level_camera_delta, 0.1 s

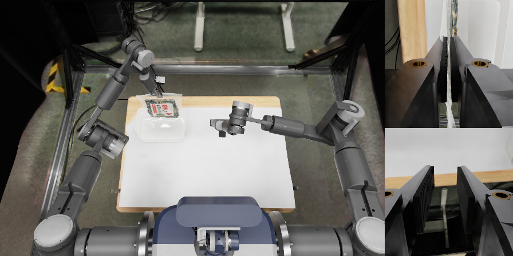R 98 1181 577, -10 86 50, -99 -12 0, 21. L -156 1104 670, 17 98 4, 0 4 -100, 2. Camera 1350, -1 91 42, 100 1 0

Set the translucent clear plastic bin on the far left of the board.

R500500500500500500501 L498506496499500501498
